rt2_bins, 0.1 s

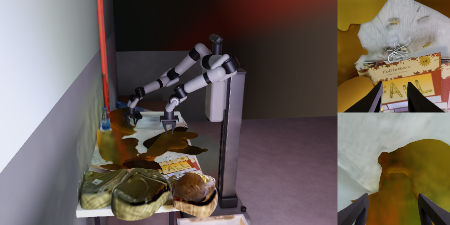R 547 -71 48, 1 0 -100, 83 56 1, 54. L 328 362 170, -1 0 -100, -100 6 1, 27. Camera 480 1865 840, -9 -93 -34, -100 10 0

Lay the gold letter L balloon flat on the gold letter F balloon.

0 128 128 128 128 128 128 99 128 128 128 128 128 128 180
